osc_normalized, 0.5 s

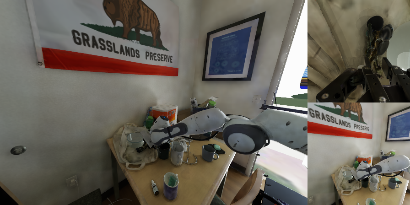R 868 182 35, 44 19 -88, 88 13 46, 28. Camera 259 574 591, 77 -60 -22, -61 -79 2

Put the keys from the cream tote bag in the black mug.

[-0.003, 0.001, -0.058, 0.000, 0.000, 0.000, 0.37]
